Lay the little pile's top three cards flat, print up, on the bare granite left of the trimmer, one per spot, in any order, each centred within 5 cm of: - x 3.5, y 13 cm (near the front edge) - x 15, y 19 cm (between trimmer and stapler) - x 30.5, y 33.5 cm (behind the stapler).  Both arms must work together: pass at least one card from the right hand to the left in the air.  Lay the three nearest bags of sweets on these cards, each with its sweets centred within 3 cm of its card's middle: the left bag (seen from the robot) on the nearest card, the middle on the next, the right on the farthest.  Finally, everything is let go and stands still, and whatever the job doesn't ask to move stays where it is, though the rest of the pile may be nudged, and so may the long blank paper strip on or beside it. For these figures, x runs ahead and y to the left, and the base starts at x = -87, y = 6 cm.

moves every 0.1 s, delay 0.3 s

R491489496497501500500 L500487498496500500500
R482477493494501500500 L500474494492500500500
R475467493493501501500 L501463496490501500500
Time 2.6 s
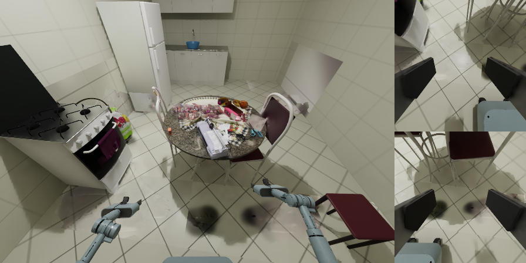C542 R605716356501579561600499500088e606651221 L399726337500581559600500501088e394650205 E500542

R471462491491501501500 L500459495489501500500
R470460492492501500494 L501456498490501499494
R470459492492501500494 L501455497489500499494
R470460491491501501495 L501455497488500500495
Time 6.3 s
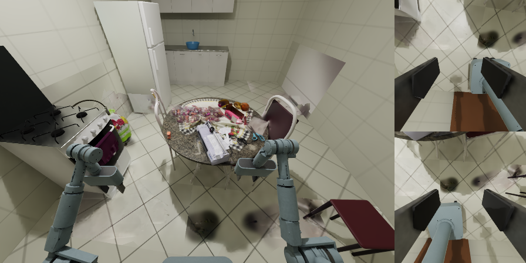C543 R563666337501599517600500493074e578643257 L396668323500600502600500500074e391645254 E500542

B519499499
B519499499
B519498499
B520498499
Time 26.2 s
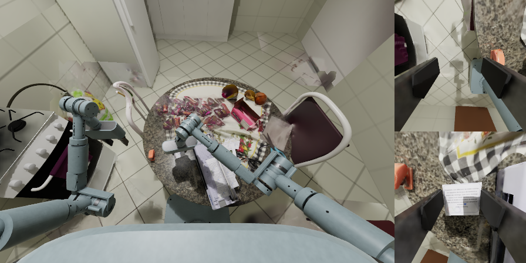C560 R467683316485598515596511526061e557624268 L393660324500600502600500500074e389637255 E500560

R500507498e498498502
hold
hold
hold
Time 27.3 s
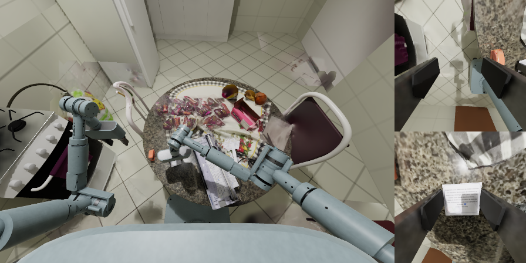C560 R464692313487598514597509524061e556623270 L393660324500600502600500500074e389637255 E500560

R500503499
R500500500
R500500500
hold
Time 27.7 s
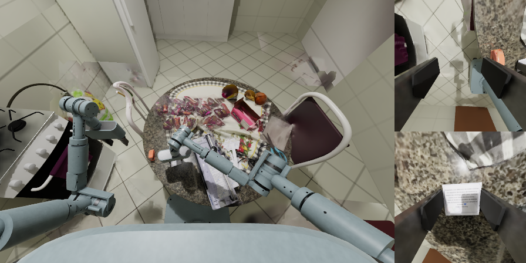C560 R464693312487598513597510524061e554624267 L394660324500600502600500500074e389637255 E500560

hold
R500501500500500500514
R500501500500500500511
hold
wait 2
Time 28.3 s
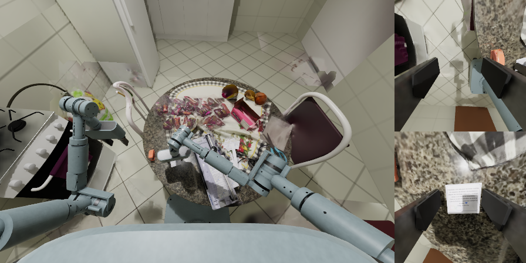C560 R463693312486598513597511524073e554624267 L394660324500600502600500500074e389637255 E500560

hold
R509481501500503500500
R518462502500506499500
R530462505501507500500
R540466506501506500500e524511497
R544469506501506500500e523512495
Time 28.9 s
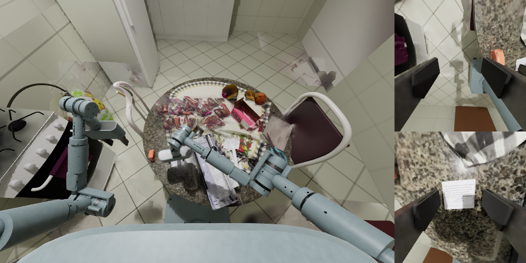C560 R467687310488599512598509520072e557625267 L394660324500600502600500500074e389637255 E500560

R543469504501507500500
R543469505501507500500
R544470506501507500500
R545470507501507499500
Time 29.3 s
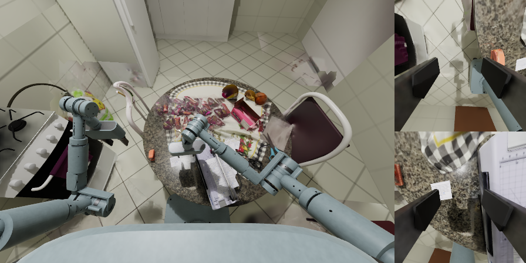C560 R486671313490598516599508510072e566628268 L394660324500600502600500500074e389637255 E500560

R545470506501507500500e515504499
R545470505501507500500e513504496
R544471505500507500500
R544471506501506500500
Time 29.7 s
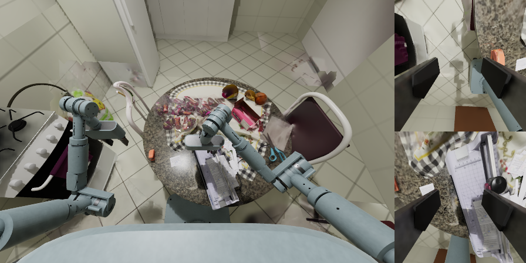C560 R505658316493598518600508499072e576629270 L393660324500600502600500500074e389637255 E500560

R545471507501507500500
R525484505501504500500e505500501
R506497502e497502497
hold
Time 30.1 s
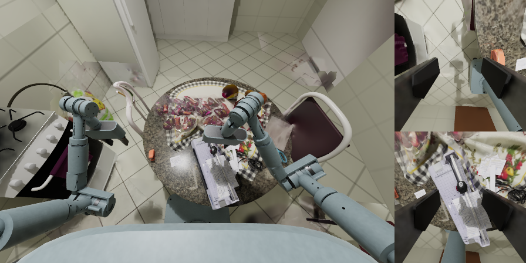C560 R525646317496598518599506490072e582629271 L393660324500600502600500500074e389637255 E500560

hold
hold
hold
R503507507499502500500e502502498
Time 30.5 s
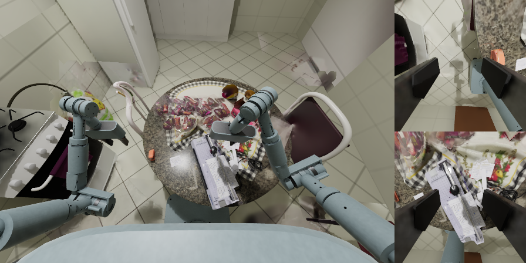C560 R527644318496598519599507488072e584630271 L393660324500600502600500500074e389637255 E500560

R513527523499505501500e511508490
R529552539499508501500e523514479
R548571545499511500500e530516472
R562577538499511498500e531516470
R561570526500508496500e526512473
R544545513500505497500e517507482
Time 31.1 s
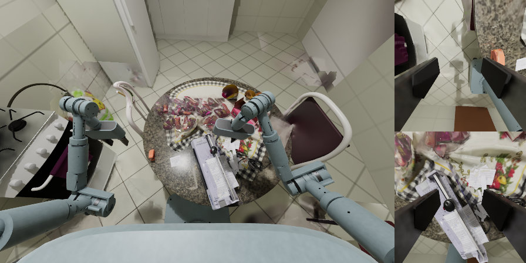C560 R538664333496598520597509478072e590633264 L393660324500600502600500500074e389637255 E500560

R518518503e507503493
R504504499
hold
hold
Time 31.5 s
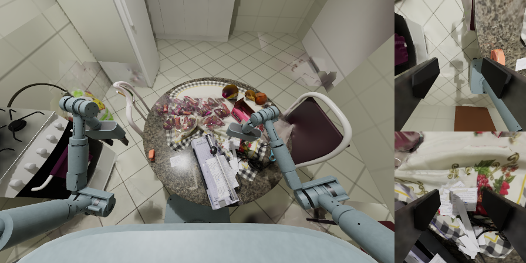C560 R557685340502598519595504470072e598637256 L394660324500600502600500500074e389637255 E500560

hold
R499506498498500496500
R499513497496500493500
R498513498496500494500
R499511500498500498500
R500512501
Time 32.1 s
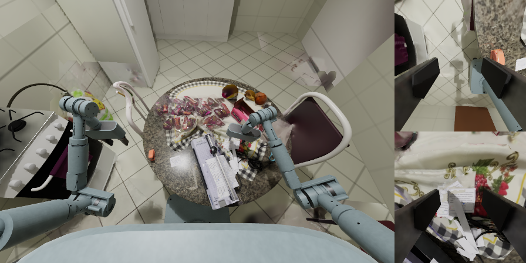C560 R556687340506598517596499470072e598637257 L393660324500600502600500500074e389637255 E500560

R501511500
R501508500
R500507500
R500506500
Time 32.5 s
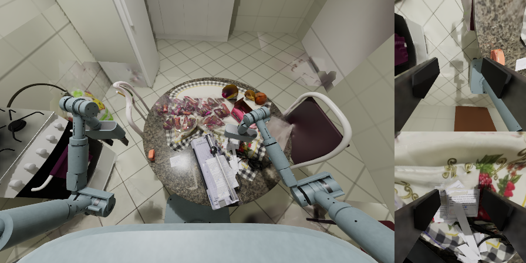C560 R556691341508598515595497470072e596636258 L393660324500600502600500500074e389637255 E500560

R501503500
hold
hold
R500500499
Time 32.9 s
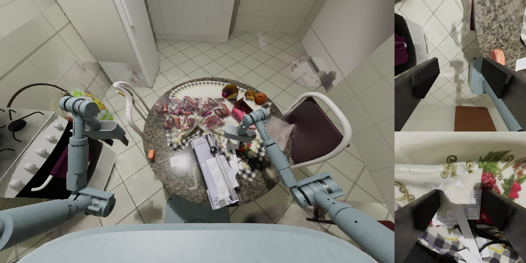C560 R556693341508598516595497470072e596637258 L393660324500600502600500500074e389637255 E500560

R500500499500500499495
R500500500500500499495
R500500500500500500495
R500501499500500500495
R500501500500500500495
R501501500500500500495
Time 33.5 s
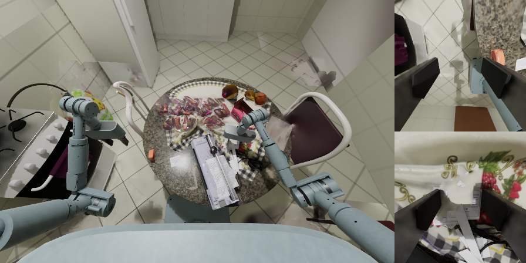C560 R556693341508598516595497470066e595637258 L393660324500600502600500500074e389637255 E500560

R500500499500500500495
R500500499500500500495
R501501500500500500495
R500501500500500500495
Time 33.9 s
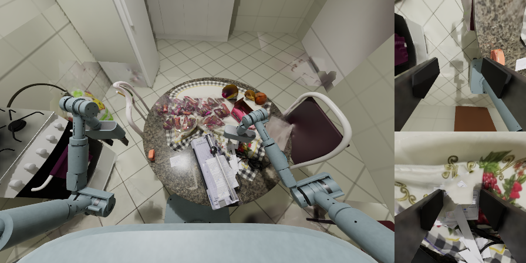C560 R555693341508598516595497470060e595637258 L393660324500600502600500500074e389637255 E500560

R500500500500500500495
R500500500500500500495
R500495499500500500508
R500490499
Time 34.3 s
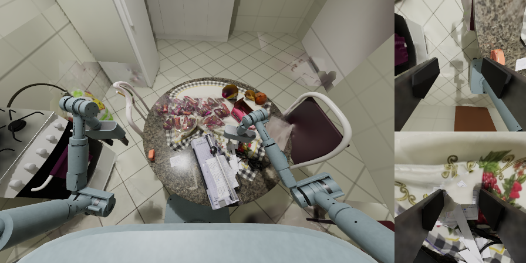C560 R556693341508598516595497470059e596637257 L393660324500600502600500500074e389637255 E500560

R499490501507500498500
R499492503513500496500
R498493503514499496500
R498492504515499495500
R499491508511499496500
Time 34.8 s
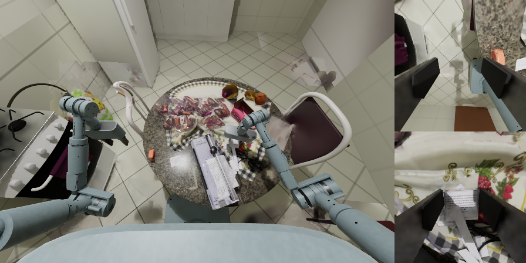C560 R556689341512596525595496470059e597638255 L393660324500600502600500500074e389637255 E500560

R500492512507500498500
R500491516504500499500
R500489519
R500486522498500501500
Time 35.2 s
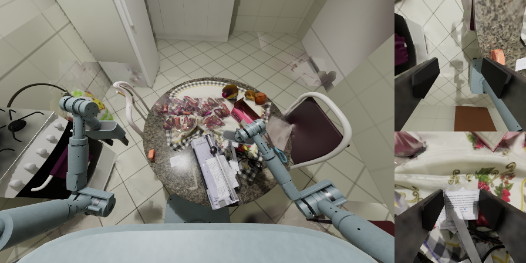C560 R556687344517590541595496470059e598639251 L393660324500600502600500500074e389637255 E500560

R500484523496500502500
R489480512495507504500
R478479499493514506500
R471480496492514507500
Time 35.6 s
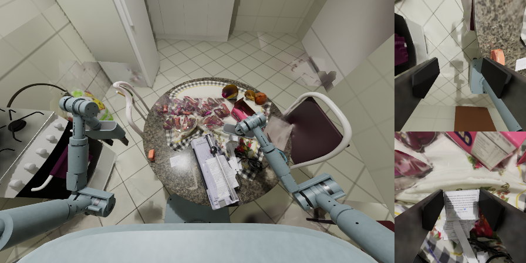C560 R556681353516591539595496470059e595636258 L393660324500600502600500500074e389637255 E500560

R469480496492514507500
R468481496493514507500
R468481496493514507500e460484513
R469481495492514507500e462482512
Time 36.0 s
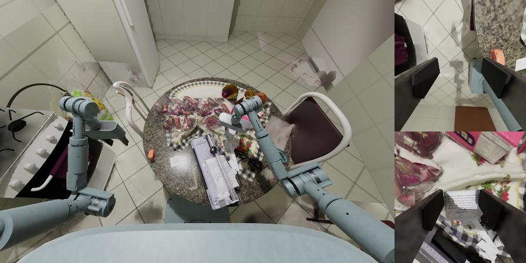C560 R546673352514596524587499450059e582631267 L393660324500600502600500500074e389637255 E500560

R468481495492514507500
R470481496492514507500
R470481496492514507500
R482489497496508504500
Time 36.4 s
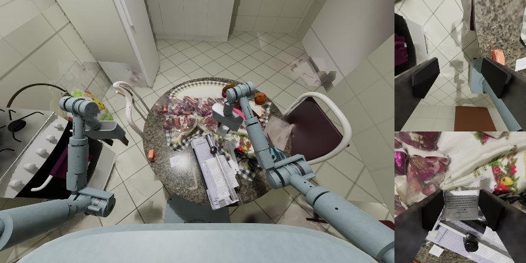C560 R533665349509599510573500432059e568624274 L393660324500600502600500500074e389637255 E500560

R495498500
R500503501
R500502500
hold
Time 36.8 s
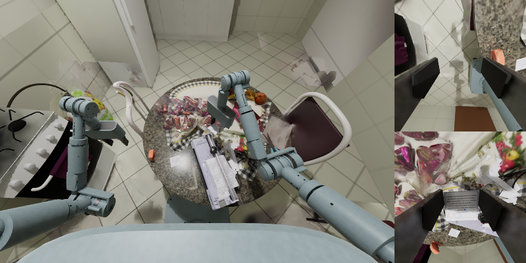C560 R525660348503600502564500423059e560618278 L393660324500600502600500500074e389637255 E500560

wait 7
L506502504501502500500e502500500
L524507514504506499500e508502499
L547512524508511497500e515503497
L570515530511516496500e521505495
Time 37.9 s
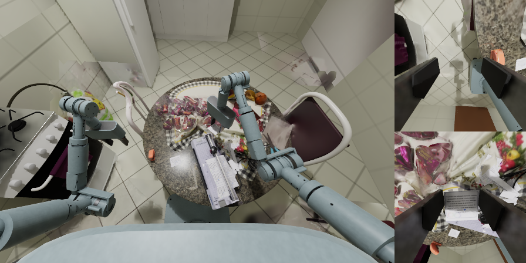C560 R525660348503600502564500423059e560618277 L394660325501600503600500499074e390637255 E500560

L592514532514520494500e527505495
L611509529517523492500e531505493
L625500521518525491500e533504492
L631490511519524489500e534502493
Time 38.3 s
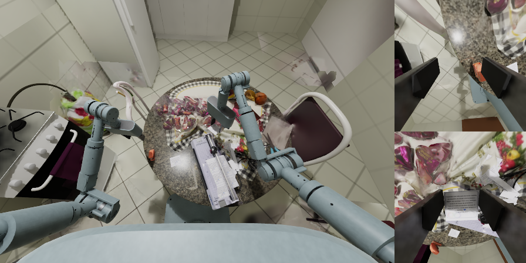C560 R525660348503600502564500423059e560618277 L424665338510598520597495475074e398638254 E500560

L629481501519523488500e533501492
L619474491517521489500e531500492
L601472484515517490500e526499493
L575475484512513491500e519499494
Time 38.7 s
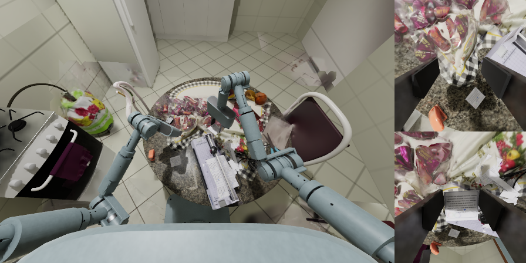C560 R525660348503600502564500423059e560618277 L479661345535585540580494441074e411639250 E500560

L543485488506508495500e512499497
L516494495502503499500e505499500
L503499499
hold
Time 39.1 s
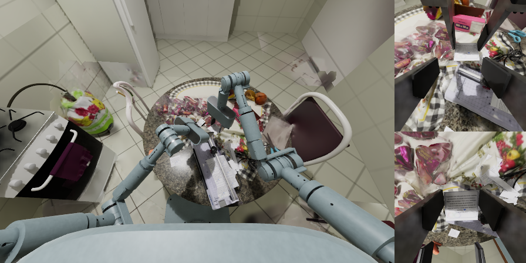C560 R525660348503600502564500423059e560618277 L512651339554572544566497425074e419639248 E500560

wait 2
L508509505e500499504
L520527514e499496511
L520531515e499496513
L508516507e499498507
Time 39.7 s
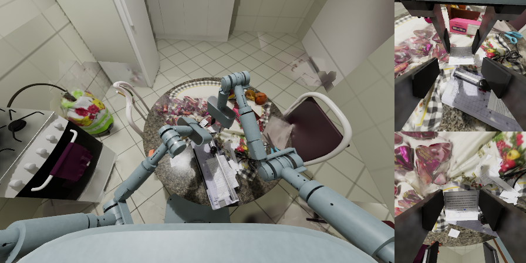C560 R525660348503600502564500423059e560618277 L514653340554572545566497425074e420639249 E500560

L501503501
hold
hold
hold
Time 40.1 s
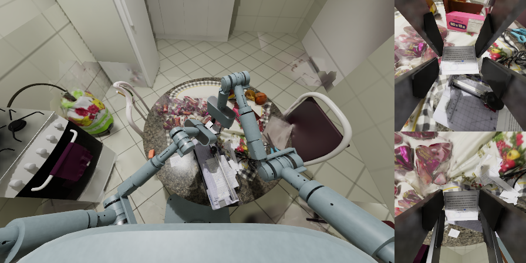C560 R525660348503600502564500423059e560618277 L520661343553572544566497425074e420638251 E500560

L500500500500500500495
L500500500500500500495
L500500500500500500495
L500500500499500500495
L500500500500500500495
L500500500500500500495
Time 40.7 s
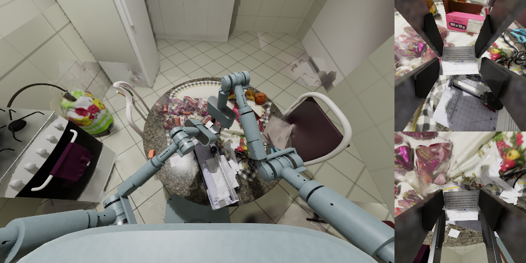C560 R525660348503600502564500423059e560618277 L520661343553572544566497425068e420638251 E500560

L500501499499500500495
L500500500500500500495
L500501500500500500495
L500501500500500500495
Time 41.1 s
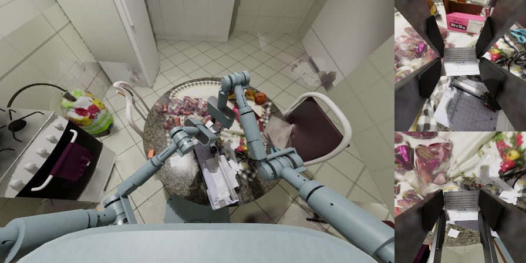C560 R525660348503600502565500424059e560618277 L520660344553572544566497425061e420638252 E500560

L500500500500500500495
L500500500500500500508
hold
hold
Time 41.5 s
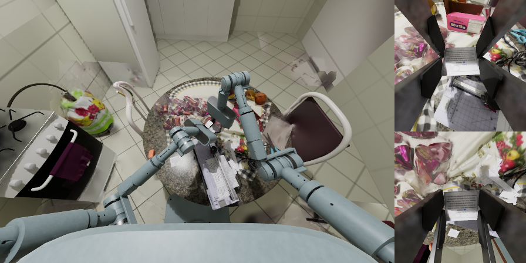C560 R525660348503600502565500424059e560618277 L519660344553572544566497425060e420638252 E500560

hold
hold
R500500500500500500514
R500500500500500500513
hold
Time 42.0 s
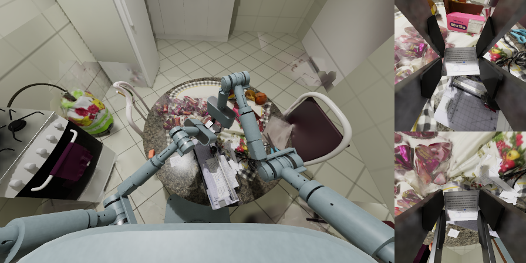C560 R525660348503600502565500424059e560618277 L519660344553572544566497425060e420638252 E500560

hold
hold
hold
R501493501
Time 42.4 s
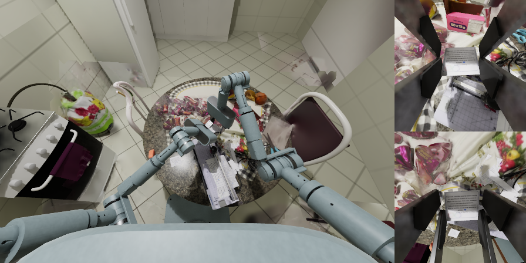C560 R525660348503600502564500423073e560618278 L520660344553572544566497425060e420638252 E500560

R502486502
R504478503
R506470505
R503482504
R501496503
hold
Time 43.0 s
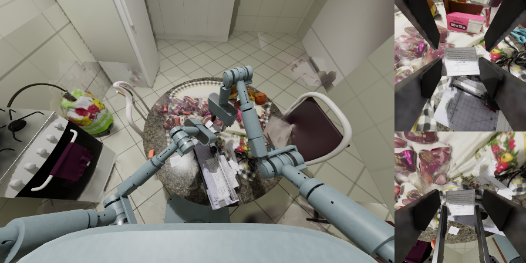C560 R527652349503600501564499423073e560616280 L520660344553572544566497425060e420638252 E500560

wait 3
L480488501499492501500
L460476501497484502500
L456470502498483501500e490501505
L456472501497483502500e486499512
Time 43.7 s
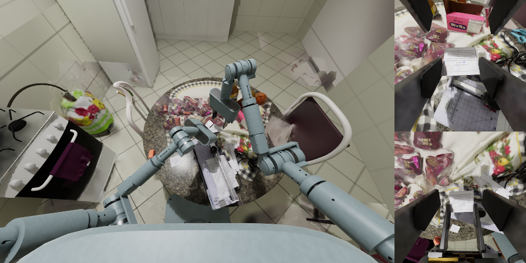C560 R527650350503600503564500423073e561614282 L516658344550573546570497428060e420638252 E500560

L455473502498483503500
L456470503498483502500
L477484501498491501500e497497510
L497495501e492498508
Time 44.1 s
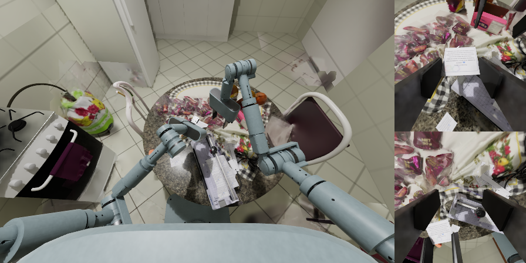C560 R527650350503600503564500423073e560614282 L495647344534577554587497450060e418638253 E500560

hold
hold
hold
L489514503499498500500e490504493
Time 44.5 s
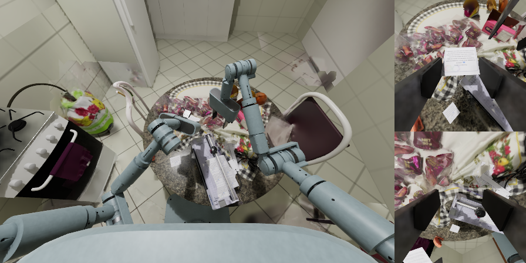C560 R527650350503600503564500423073e561614282 L490641345529577556591497458060e417637254 E500560

L458547509497492500500e468512479
L419582510495485501500e443518462
L387600505494482503500e427516449
L377592497496483505500e427507448
L390570491498486505500e437500455
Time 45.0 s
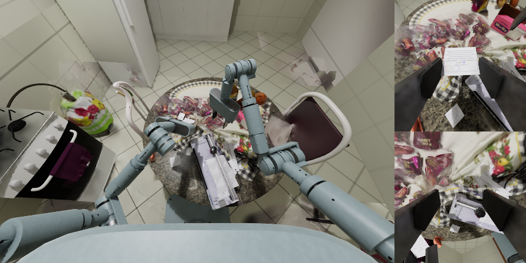C560 R527650350503600503564500423073e561614282 L473659349523579557595495469060e405640246 E500560

L426543490499491504500e459497470
L469517494499496502500e484498488
L495503498
hold
